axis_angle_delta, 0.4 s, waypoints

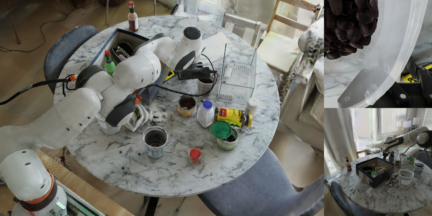R 814 -106 14, 17 11 -98, -63 77 -2, 50. Camera -144 -608 1266, 48 32 -82, 56 -83 0

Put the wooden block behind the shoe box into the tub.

position: 0.0 0.0 -0.1; rotation: -0.18 -0.07 0.98 0.1; gripper: 1.0
